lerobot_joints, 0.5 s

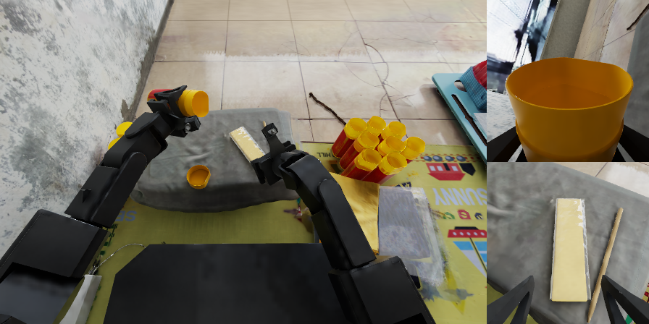R joints -2 1 16 -94 -4 16 49, 526 -36 258, 62 40 -67, 54 -84 0, 70. L joints 14 -23 -21 85 -43 -10 9, 645 165 361, 87 -48 -9, -25 -28 -92, 63. Torso joints 320. Base. Camera 219 23 775, 49 0 -87, -1 -100 0
{"right_j1.pos": -2.0, "right_j2.pos": 1.4, "right_j3.pos": 16.3, "right_j4.pos": -94.4, "right_j5.pos": -3.7, "right_j6.pos": 16.4, "right_j7.pos": 48.5, "right_grip.pos": 70, "left_j1.pos": 14.4, "left_j2.pos": -23.3, "left_j3.pos": -20.9, "left_j4.pos": 85.3, "left_j5.pos": -42.9, "left_j6.pos": -10.3, "left_j7.pos": 8.8, "left_grip.pos": 63, "t1.pos": 320.0, "forward.pos": 0.0, "left.pos": 0.0, "turn_left.pos": 0.0}

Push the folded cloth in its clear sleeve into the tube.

{"right_j1.pos": -2.0, "right_j2.pos": 2.0, "right_j3.pos": 17.9, "right_j4.pos": -94.4, "right_j5.pos": -4.6, "right_j6.pos": 14.8, "right_j7.pos": 48.5, "right_grip.pos": 70, "left_j1.pos": 14.2, "left_j2.pos": -23.3, "left_j3.pos": -21.7, "left_j4.pos": 80.8, "left_j5.pos": -50.5, "left_j6.pos": -0.8, "left_j7.pos": 9.7, "left_grip.pos": 40, "t1.pos": 320.0, "forward.pos": 0.0, "left.pos": 0.1, "turn_left.pos": 0.0}
